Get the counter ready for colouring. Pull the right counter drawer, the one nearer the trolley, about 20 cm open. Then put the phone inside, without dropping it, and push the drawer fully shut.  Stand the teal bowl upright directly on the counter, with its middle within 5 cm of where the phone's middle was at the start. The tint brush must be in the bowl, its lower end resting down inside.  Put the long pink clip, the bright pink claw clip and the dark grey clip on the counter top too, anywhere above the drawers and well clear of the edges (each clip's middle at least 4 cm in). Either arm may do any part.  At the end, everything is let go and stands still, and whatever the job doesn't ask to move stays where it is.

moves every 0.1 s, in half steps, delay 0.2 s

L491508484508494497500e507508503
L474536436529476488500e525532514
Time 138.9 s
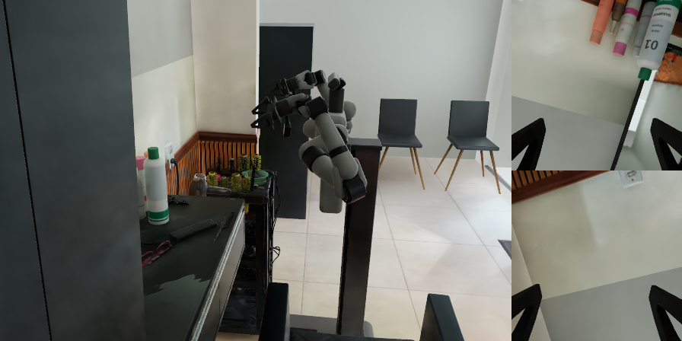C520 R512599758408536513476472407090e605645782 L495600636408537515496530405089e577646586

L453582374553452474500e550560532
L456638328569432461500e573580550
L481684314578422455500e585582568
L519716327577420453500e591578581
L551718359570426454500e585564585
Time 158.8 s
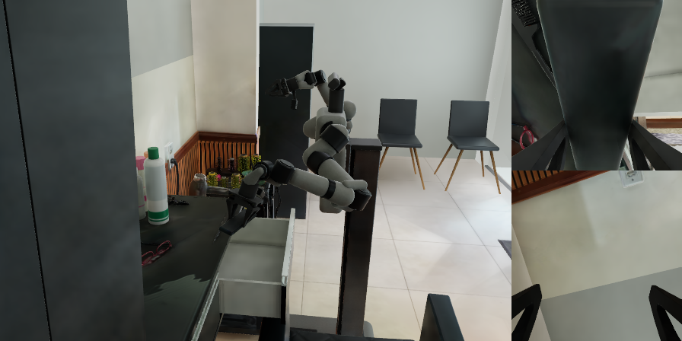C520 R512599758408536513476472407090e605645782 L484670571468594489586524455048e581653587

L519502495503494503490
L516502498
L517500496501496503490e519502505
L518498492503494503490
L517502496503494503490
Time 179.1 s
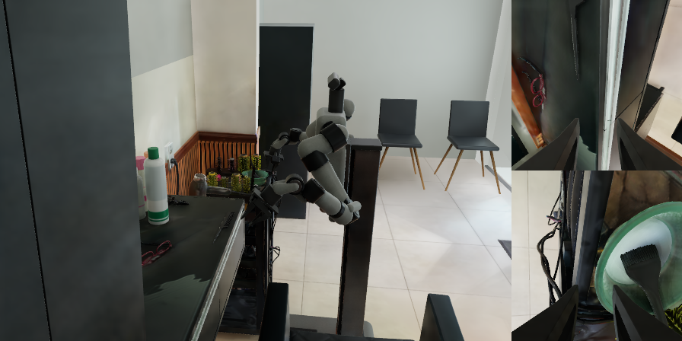C520 R516714805474597499403474496028e612666770 L489668569432573492574567490031e581681617

R492514503
R496516505e490512494
R495514507e490512494
R496508505
R500512504
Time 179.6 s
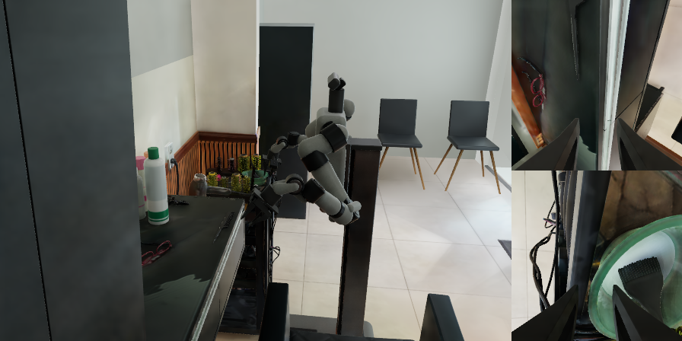C520 R514718804474597500404474496028e610667770 L489668569432573492574567490031e581681617

R500514504
R499514504
R499506504500500500472
R500502504500500500472
R500500504500500500486e498506495
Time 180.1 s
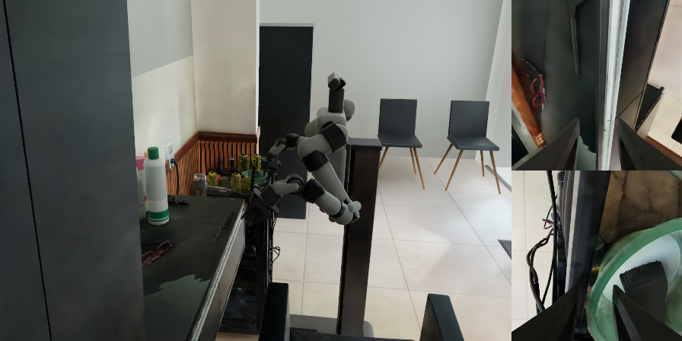C520 R513720804474597500403474497021e609668770 L489668569432573492574567490031e581681617

R501502503e498506495
hold
R503502503
R503500503
hold
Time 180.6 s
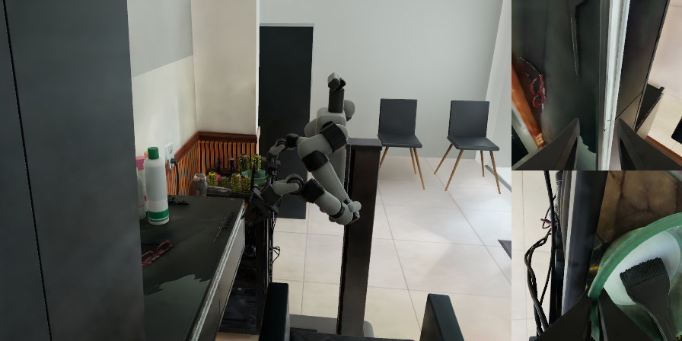C520 R513720804474596500404474496004e609669769 L489668569432573492574567490031e581681617

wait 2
R502484501
R502468501
R494440498
R490422492
R477408487500492504497
R467398485500488504497
R454392480500482504497e479448554
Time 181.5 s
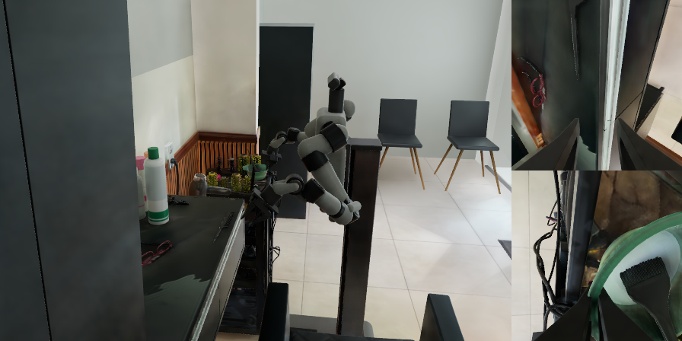C520 R514709805476597499403476496004e608667771 L489668569432573492574567490031e581681617

R445390481503480503497e472430566
R446400479504478501497
R450408478502480501497
R462426487502486501497e471442542
R468440489502488501497e481440538
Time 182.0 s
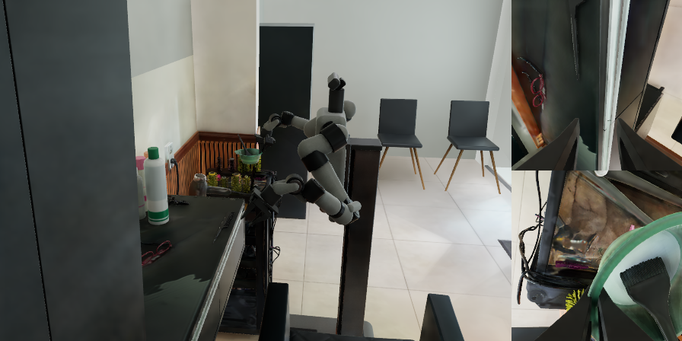C520 R504686800475597495405474483004e603657781 L489668569432573492574567490031e581681617

R481470493502494501497
R492494493
R496498494
R496498494
R496498494
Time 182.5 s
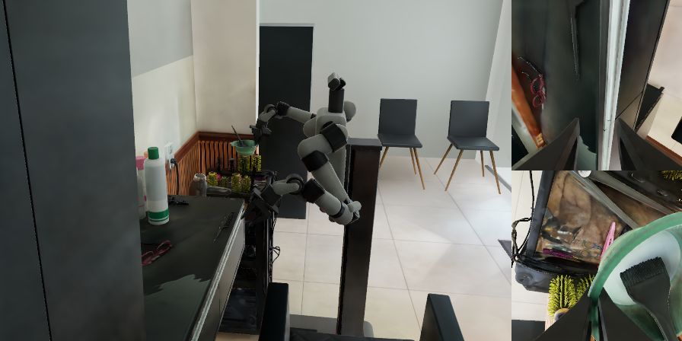C520 R500676799475597495406475477004e598649787 L489668569432573492574567490031e581681617

R498498495
R499500497
R499500497
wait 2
R497500497e497500501
R492502493497498501497e493500502
R484502487497496501497e488500504
R473502481495496502497e479500505
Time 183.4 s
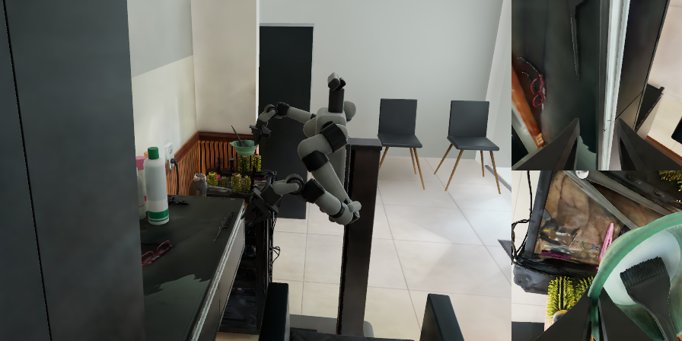C520 R499676799474596494406474477004e598649787 L489668569432573492574567490031e581681617

R463496475496494505497e472500506
R457496468497492503497e467498508
R451494459496492505497e460498508
R444488452495490507497e457496507
R441484442495488507497e452494507
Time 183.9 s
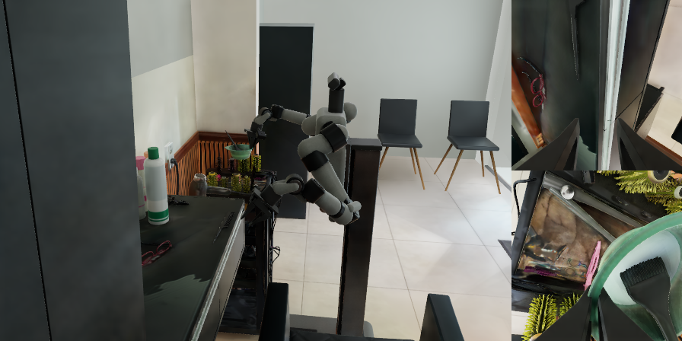C520 R492678791476596487408473473004e592648788 L489668569432573492574567490031e581681617

R441480432495486507497e448490507
R442474424495482507497e446486507
R443472415497480507497e444482506
R448466409499480508497e445478504
R454462403499478508497e445472502
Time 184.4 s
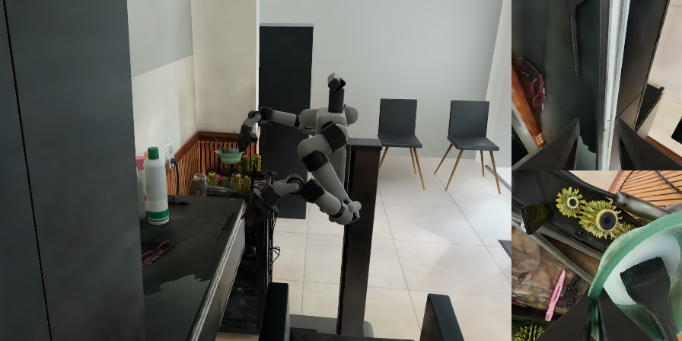C520 R479678773477595477413469462004e580646790 L489668569432573492574567490031e581681617

R462460399502476507497e444468500
R471460398503476508497e447464498
R479458395505476509497e449462497
R488464399506476507497e453458494
R497466404508474507497e455458493
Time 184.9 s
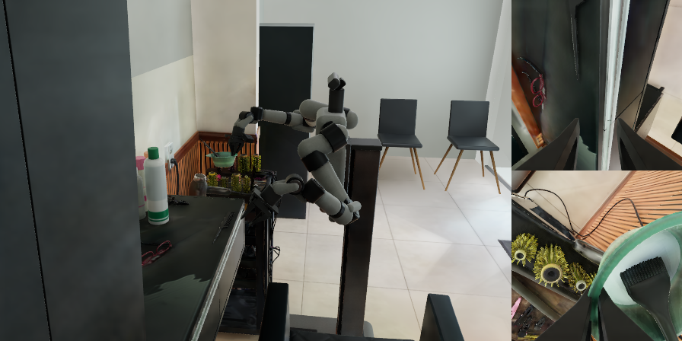C520 R472673747480594472422467446004e568638791 L489668570432573492574567490031e581681617

R505468412508476507497e462456494
R511472418508478507497e467456491
R515480429510480506497e471460491
R518484438510480506497e474462490
R519486445509482506497e478466491
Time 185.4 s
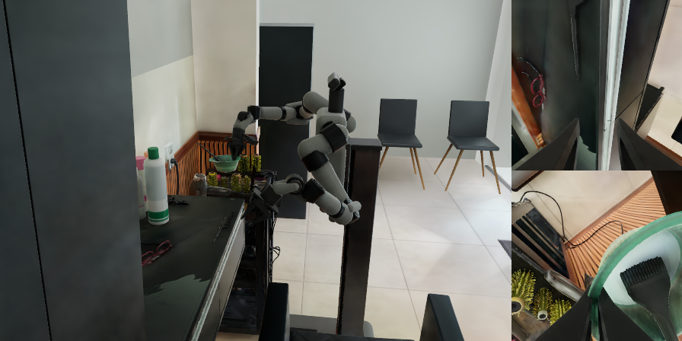C520 R476669724485595473436470430004e559628789 L489668570432573492574567490031e581681617

R517488457509486506497e484470492
R513490466507488505497e486476492
R509492476505492504497e490482494
R503492486505494504497e493488495
R498494493e494496498
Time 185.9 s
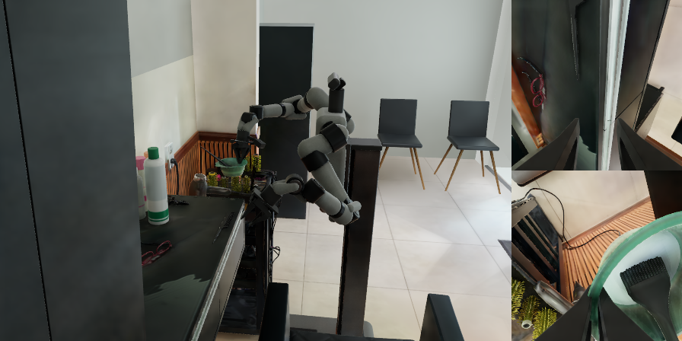C520 R481668713487597477445474421004e555621787 L489668570432573492574567490031e581681617

R495496496
R496498499
R496498499
R497498497
hold
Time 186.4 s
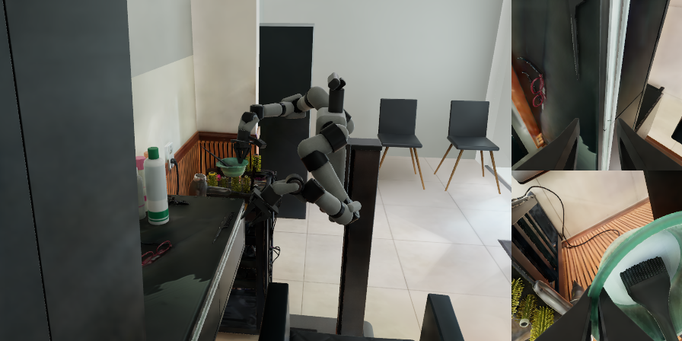C520 R482667712486597478446474420004e554620787 L489668570432573492574567490031e581681617

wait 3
L500496500e501498498
L495488502497504501500e502494490
L486476508493508502500e501488477
L475464514490514503500e501480464
L467450519488518504500e498472450
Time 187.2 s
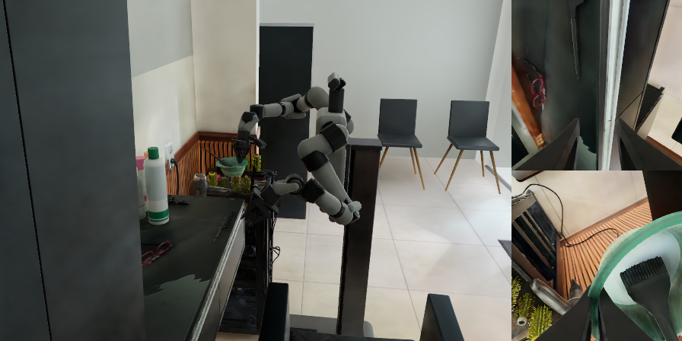C520 R481667711486597478447474419004e554620787 L489668570432573492574567488031e581680616

L461442528488522504500e497462441
L456438536487526501500e493454435
L452436546485530500500e488446431
L449434558485532500500e483438429
L448436572486534499500e478428429
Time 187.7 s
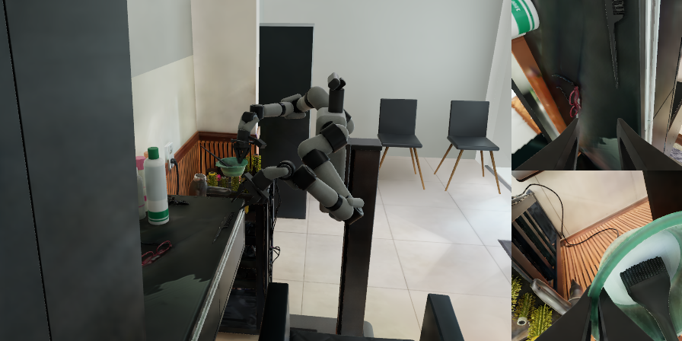C520 R481667711486597478447474419004e554620787 L480655577430571497568566468031e580672604

L450440584486536497500e473420431
L451444597487540495500e464412434
L453452608486542492500e456406442
L458460619487542490500e449402450
L465472628488540487500e443400460
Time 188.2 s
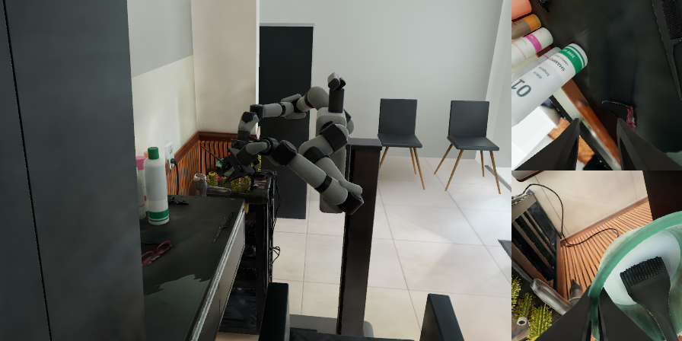C520 R481667711486597478447474419004e554620787 L469640598433573511555559441031e573654588

L474486632487540484500e437400473
L483496637488540482500e431400484
L491506638489538479500e429402496
L501514636489536479500e426408508
L508526634490534477500e424416518
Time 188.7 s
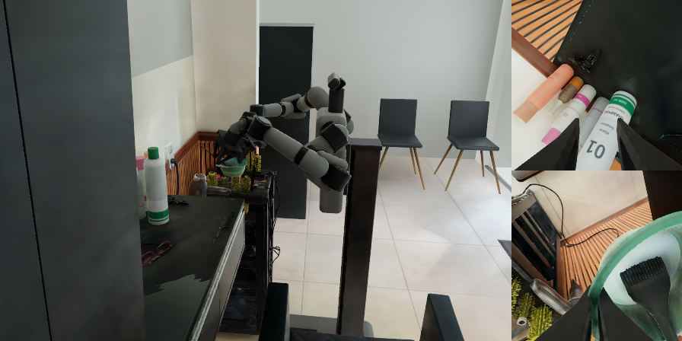C520 R481667711486597478447474419004e554620787 L463636630449582525537547420031e559631581

L517534627490532477500e426422525
L523530623491530479500e429426532
L527534612492526477500e433436538
L532540599492524477500e438446542
L530538587493520480500e445456543
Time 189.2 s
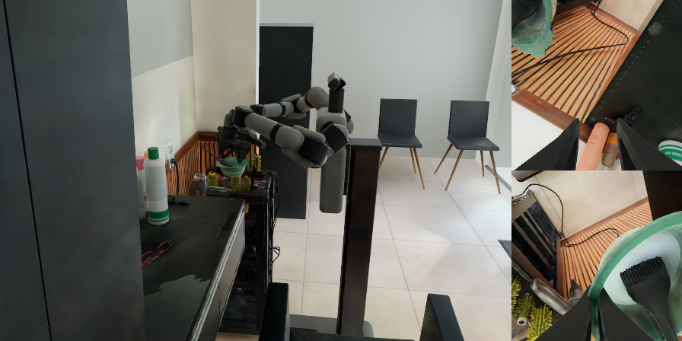C520 R481667711486597478447474419004e554620787 L467642660474592529521535409031e542612585

L531536574494516483500e452462541
L527532562493512484500e459470538
L524526548494510487500e468478533
L517520534497508490500e475484525
L510510523500504496500e485490516
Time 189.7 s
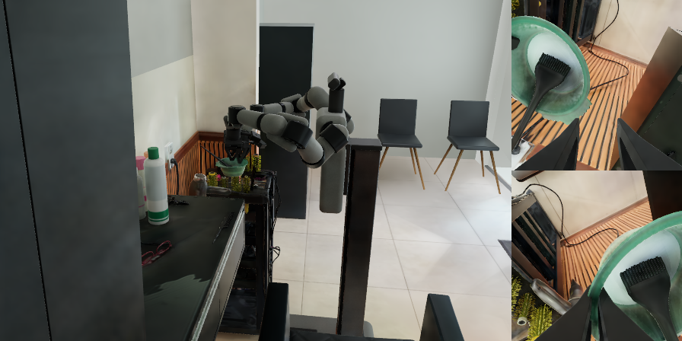C520 R481667711486597478447474419004e554620787 L475651679493596526512526404031e531602594

L502504512e493496508
L500502504
hold
hold
L499498504
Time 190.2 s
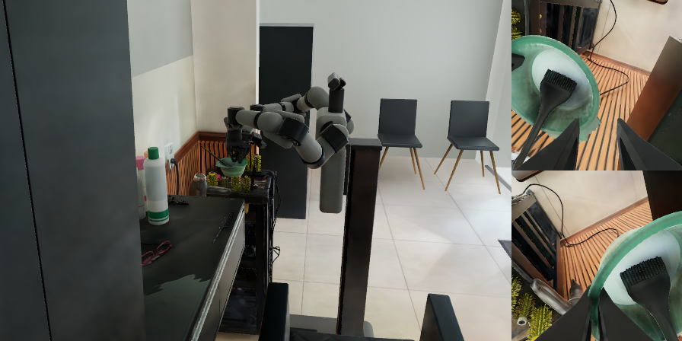C520 R481667711486597478447474419004e554620787 L477653682497597525510525404031e528601597

L499498504
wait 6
L500516506
L499532513
L500542511
L501540509e489488511
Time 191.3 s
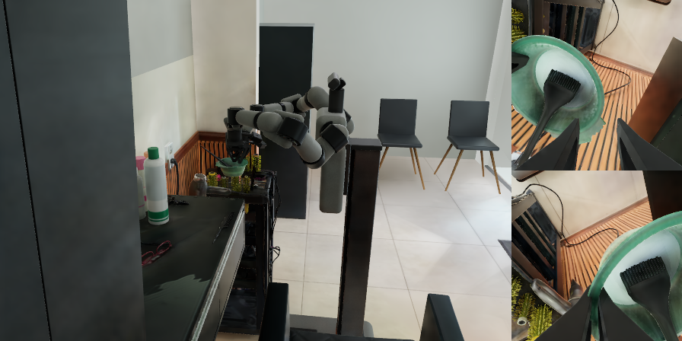C520 R481667711486597478447474419004e554620787 L476654684497596526511526404031e528601598

L500534506e491482512
L502522501
L501512503
L502516501
L504520501
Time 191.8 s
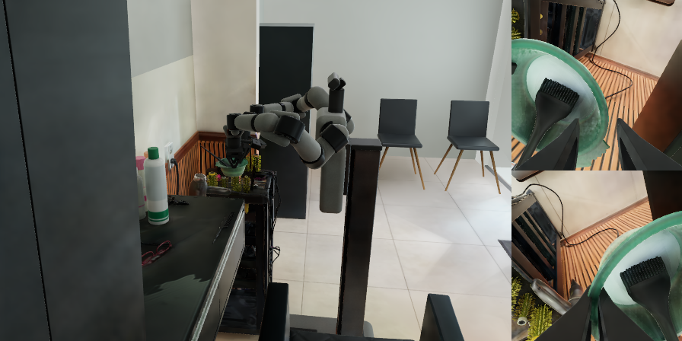C520 R481667711486597478447474419004e554620787 L476661686497596526511527404031e525600600

L504518501e494484509
L504518501e496480511
L502516501
L501510503
L503510499498502499468
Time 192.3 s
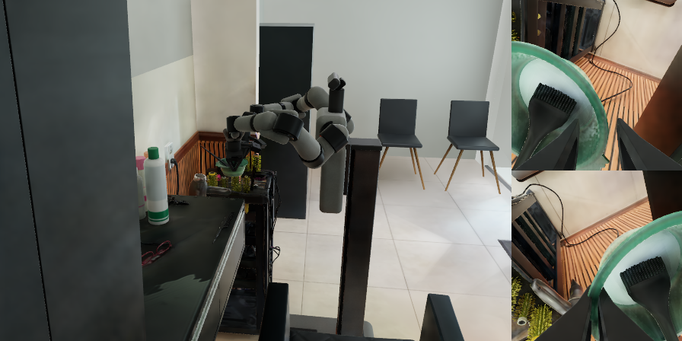C520 R481667711486597478447474419004e554620787 L476665687497596526512527404031e524598601

L503506497498502499468
L501506496498500499482
L503502499
L503502499
L503502499
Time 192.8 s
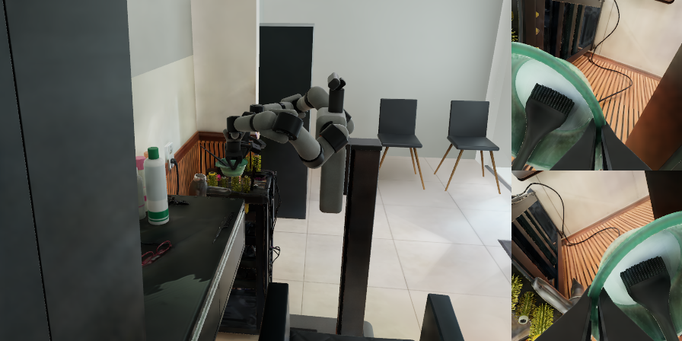C520 R481667712486597479447475419004e554620787 L475666687497597526511526404004e524598602

L503502499
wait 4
R500500500500500500525
R500500500500500500525
R500500500500500500519
L496498499
L496498499
hold
hold
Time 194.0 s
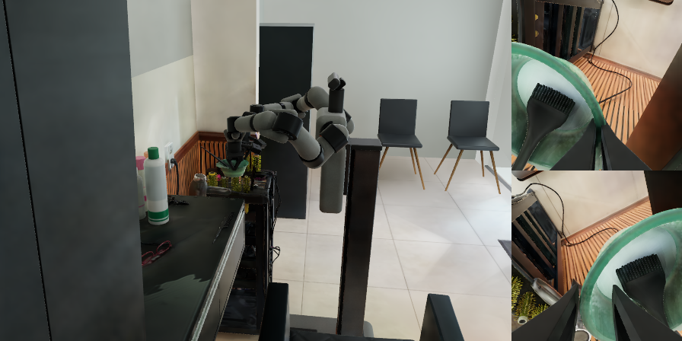C520 R481667711486597479447475419027e554619787 L476666687497597525511525404004e524598602

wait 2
R502482505
R505466509
R507438516
R509424525e526420506
R510432523e526418504
R505444521
R500472517
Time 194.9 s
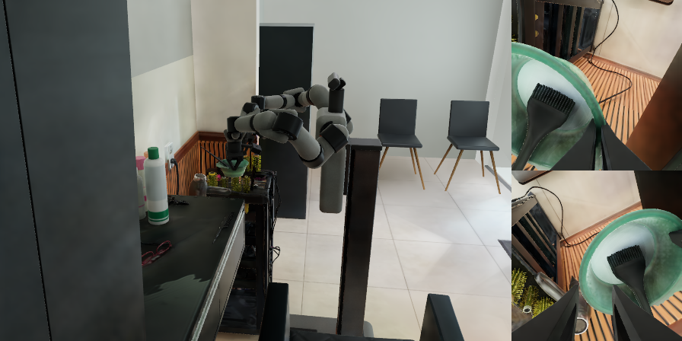C520 R484655712486596478448474419027e555612787 L476666687497597525511525404004e524598602

R499492513
R499502508
R501502509
R501502509
R500502504
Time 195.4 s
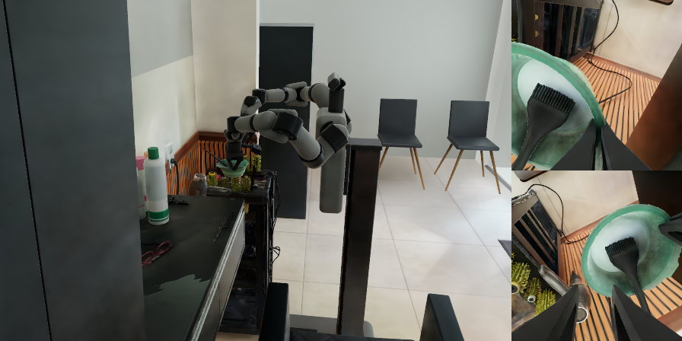C520 R484650713485596478448474419027e557605787 L476666687497597525511525404004e524598602

hold
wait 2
L503500486500494500497
L505498470500488500497
L510496446500478500497
L509492433502470501497
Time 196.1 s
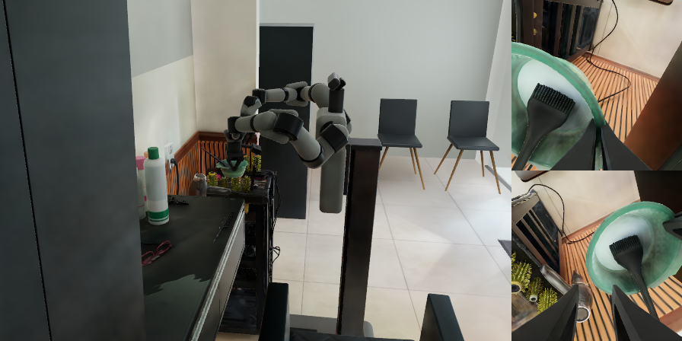C520 R484650714486597478448474419027e558605788 L477667685497597525513525404004e525599600

L505490450504478501497
L505490450501476503497
L507492438499470502497
L510492448502476501497
L504494446504474501497
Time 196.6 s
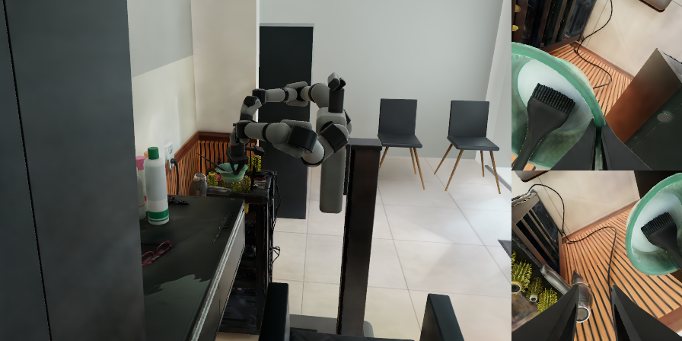C520 R484650714486597478448474419027e558605788 L479666671492597522534524409004e537607589

L506494436501468503497
L503492454504476501497
L503494454504476501497
L506498440499468502497
L502496428501460503497
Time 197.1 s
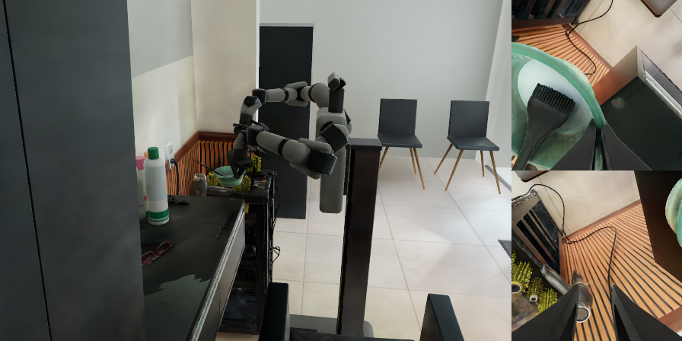C520 R484650714486597478448474419027e558605788 L481665658486597521554525419004e551622581

L504500431502462501497
L500498434502462501497
L500500435502460501497
L496500438502460501497e539518505
L496500440500462500497e533510504
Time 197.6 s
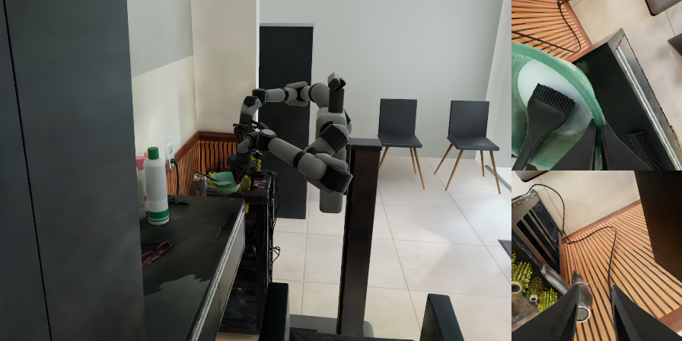C520 R484650714486597478448474419027e558605788 L481664641480597515577525441004e563635580

L491506441501462498497
L490506444501462498497
L486502443500462500497
L482498441499462502497
L478500442499462502497
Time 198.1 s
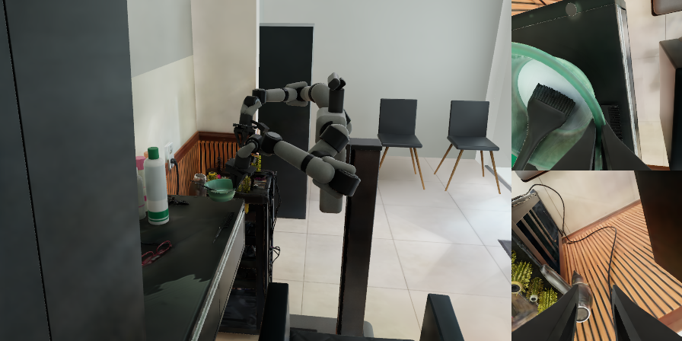C520 R484650714486597478448474419027e558605788 L479665627476597507592525470004e569638581

L476500441500460500497
L471502437500470500497
L469506436500480500497
L468506438500484500497
L465504441497492501497
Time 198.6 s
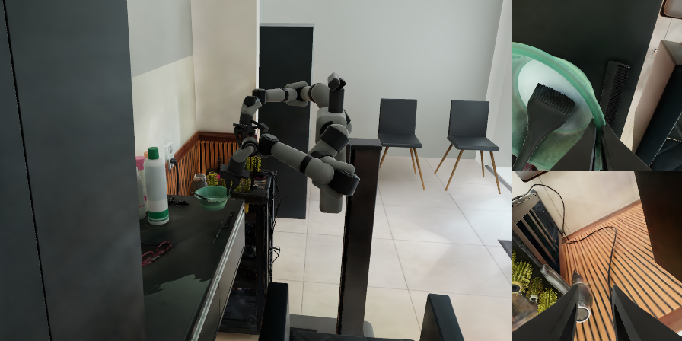C520 R484650714486597478448474419027e558605788 L473665612475597500597525501004e568638581

L461502440
L459502435
L471498459
L469498464
L464502460e479500498
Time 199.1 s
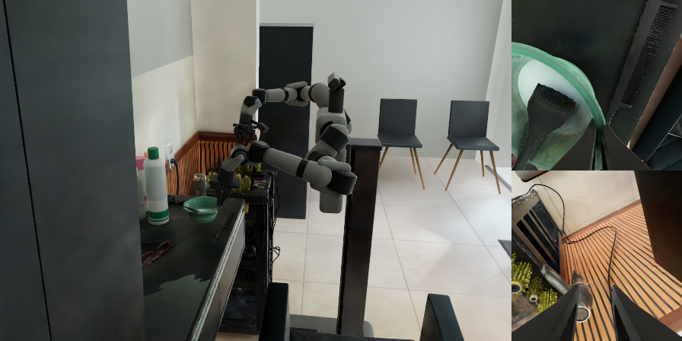C520 R484650714486597478448474419027e558605788 L466667596476597499597524507004e566637580

L463504451e477498499
L474490473500500506497
L479492481499498508497
L485514488
L488524487
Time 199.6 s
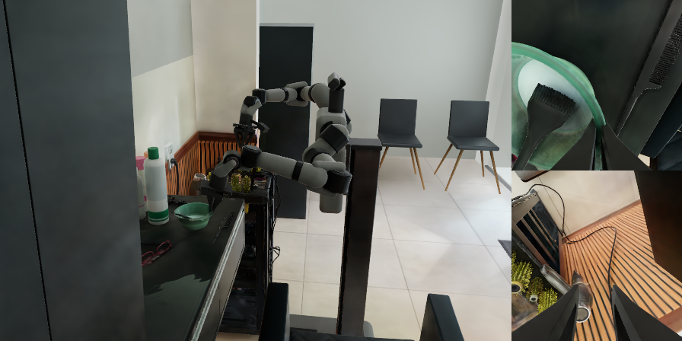C520 R484650714486597478448474419027e558605788 L460669588476597498597524506004e562636580

L489514489
L493510497
L494510498
L494512498
L496512499
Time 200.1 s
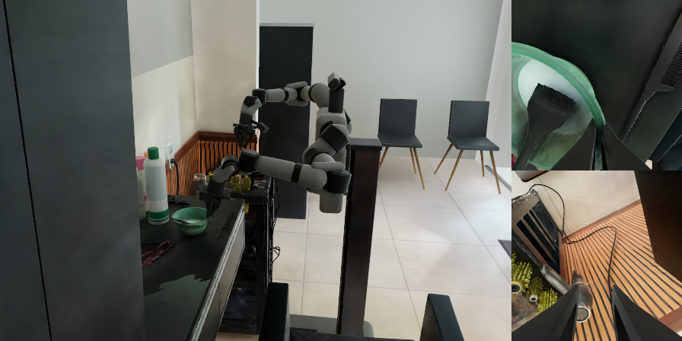C520 R484650714486597478448474419027e558605788 L458673586475597499597525507004e562636580

L496512499
L496514499
L498512499
L500512500e499510502
L500510500
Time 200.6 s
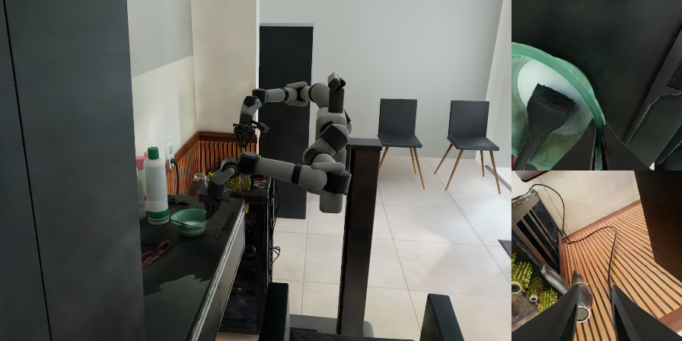C520 R484650714486597478448474419027e558605788 L458674586474596498596526507004e562636580

L500500500500500500497
L500500500
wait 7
L500500500500500500527
L500500500500500500527
L500500500500500500521
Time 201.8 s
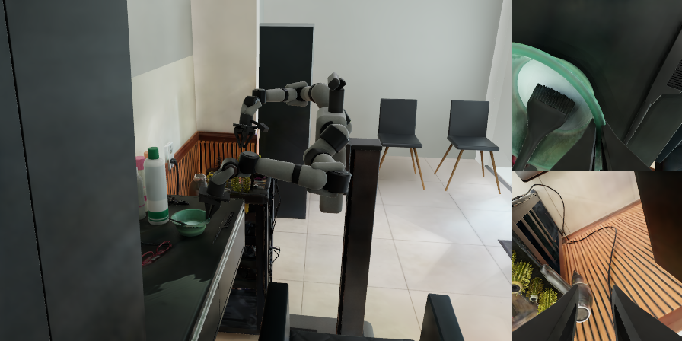C520 R484650714486597478448474419027e558605788 L458674586474596497596526506006e562636580

hold
hold
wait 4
L504480500
L510460502
L523434485501500509500
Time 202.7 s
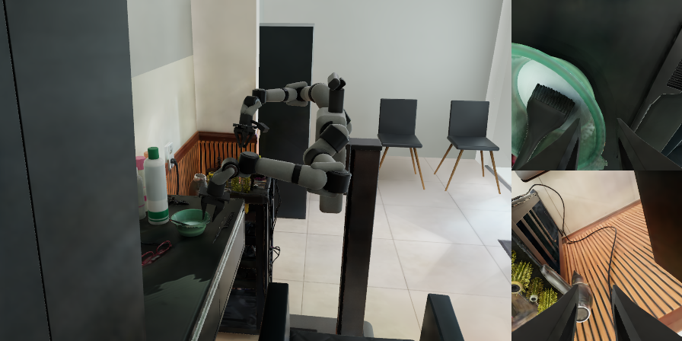C520 R484650714486597478448474419027e558605788 L458674586474597497596526506029e563636580

L533420470500502517500
L542428443500500528500
L546442432499500534500
L546450428501500537500
L545454430501500535500
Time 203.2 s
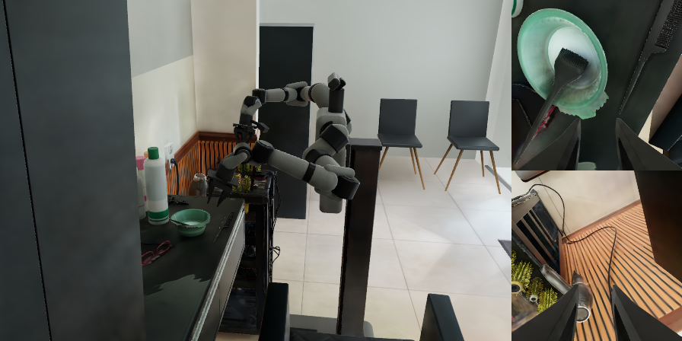C520 R484650714486597478448474419028e558605788 L464656579460592497591540505029e570642582

L535464445501498526500
L526472455501498520500
L512490481500500511500e504522512
L503496493e499516508
hold
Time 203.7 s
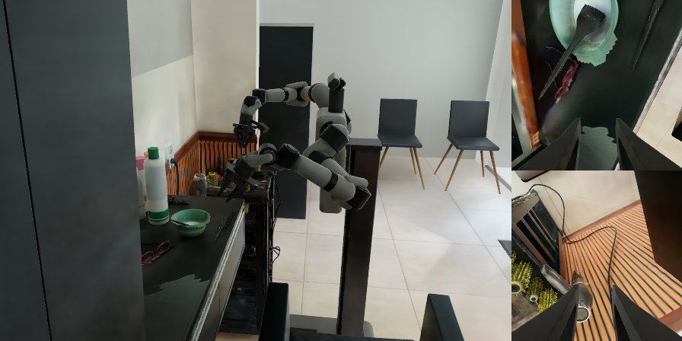C520 R484650714486597478448474419028e558605788 L472646566440580496580560504029e580651586

hold
L501502503
L501504503
hold
hold
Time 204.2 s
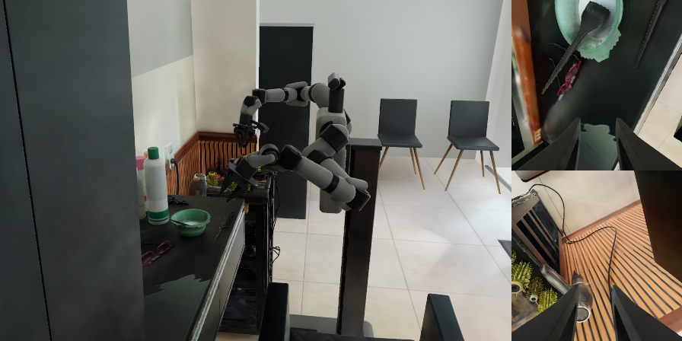C520 R484650714486597478448474419028e558605788 L472645565438579496579562505029e580653587

hold
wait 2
R489508517498506499500e504502501
R460528564497524497500e509512506
R427560632498548493500e515524510
R419602702500568485500e522534515
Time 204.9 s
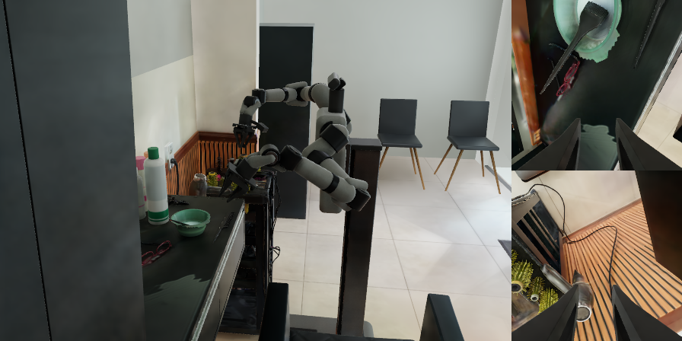C520 R482651716485597478445474420028e558606788 L472646565439579496579561505029e580653587

R440632751503578482500e526538517
R478648779508582480500e530538516
R523648780512578479500e531536514
R558632751514568480500e528530511
R571602697513552484500e522522509
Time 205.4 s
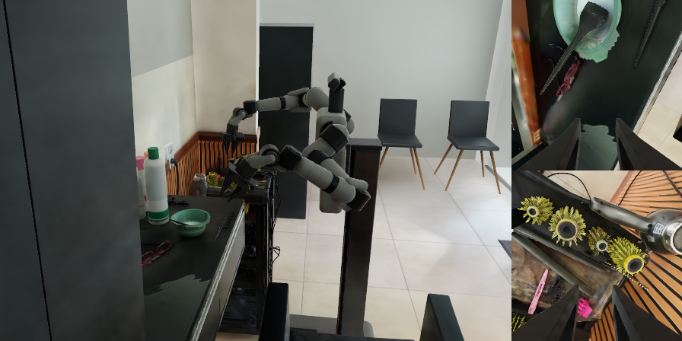C520 R468677772488599489407485466028e563614791 L472646565439579496579561505029e580653587

R555560623511532489500e515512506
R523522552506512496500e506504502
R501500509
R493494502
R495496502
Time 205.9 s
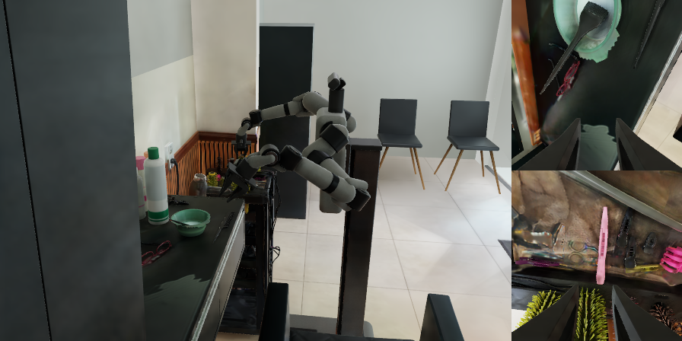C520 R480696806498600499400498498028e567618793 L472646565439579496579561505029e580653587

R496498500
R497498503
R497498503
hold
hold
hold
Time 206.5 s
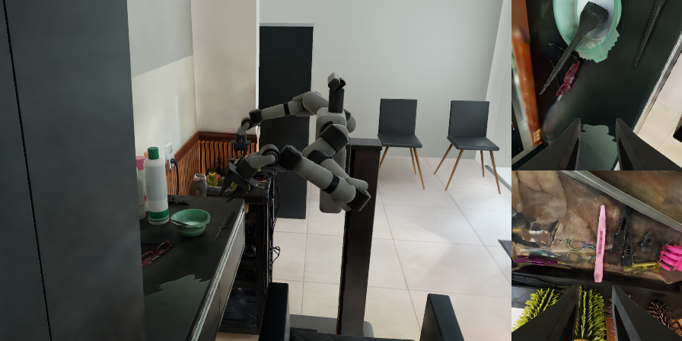C520 R480696807497600499400497498028e567619793 L472646565439579496579561505029e580653587

hold
R497516501
R497532501500502500500
R494556500498504499500
R492574493
R497566490496502499500
R496554488
R496546494498502499500
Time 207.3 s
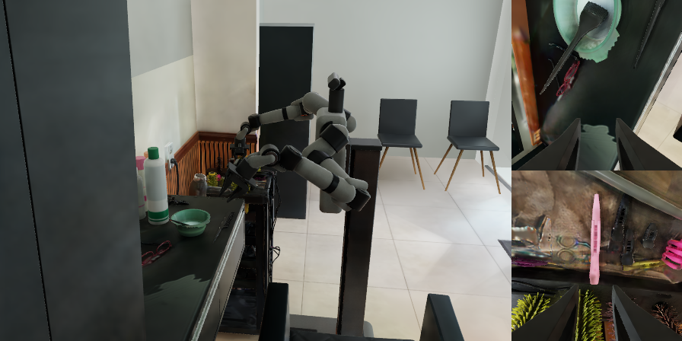C520 R478704809496600501400496500028e564624792 L472646565439579496579561505029e580653587

R495542496
R495534491
R499534491
R499522491
R498518493
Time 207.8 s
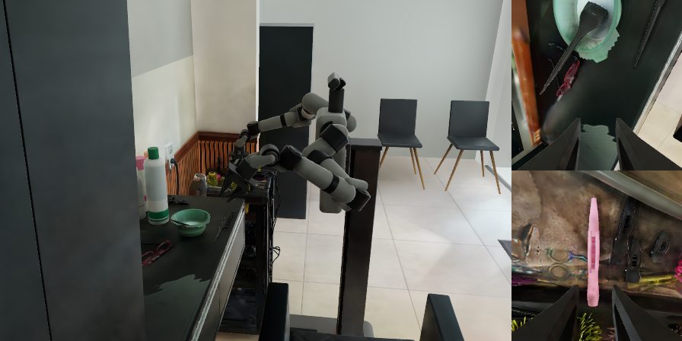C520 R477713810496600501400496501028e562630790 L472646565439579496579561505029e580653587

R498518493
R500520494
R502522490
R501522492
R501518492
